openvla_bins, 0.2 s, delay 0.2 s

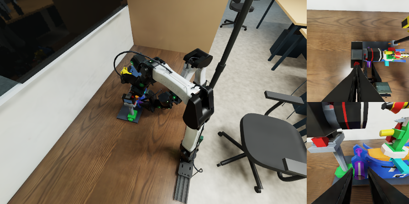R -74 5 860, -94 -5 35, 27 -73 63, 33. L -108 -44 720, -49 44 75, 26 -75 61, 0. Camera 782, 0 -62 -79

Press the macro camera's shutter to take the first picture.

136 128 126 128 128 128 89 128 128 128 128 128 128 0
